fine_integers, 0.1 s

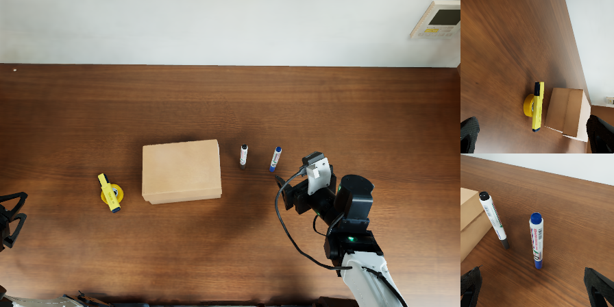R 324 -186 137, 79 44 -43, 47 -88 -4, 84. L 235 446 124, 79 -36 -49, 34 -41 84, 85. Camera 44 -31 835, 43 0 -90, 1 -100 1
32355,-18554,13668,-23730,-5654,-14735,8442,23533,44628,12394,19756,9679,8179,8492

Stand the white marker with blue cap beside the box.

30278,-20114,18505,-23494,-6085,-15136,8479,23525,44607,12400,19745,9675,8187,8542
